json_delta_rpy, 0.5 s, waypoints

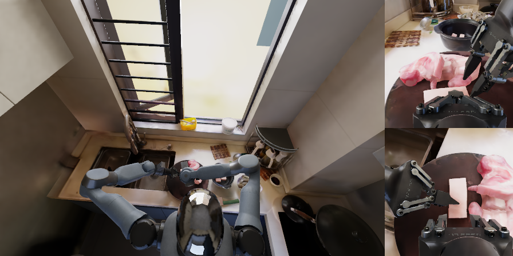R 399 96 293, 32 11 -94, 34 -94 0, 44. L 425 111 281, 15 -80 -57, -98 -18 0, 0. Camera -56 25 1433, 64 4 -76, 8 -100 2

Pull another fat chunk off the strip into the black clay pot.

{"right": {"position": {"x": 0.1, "y": 1.8, "z": -8.3}, "grip": 0.43}, "left": {"position": {"x": 0.0, "y": 0.1, "z": -0.1}, "rotation": {"roll": -0.1, "pitch": 0.1, "yaw": 0.1}}}
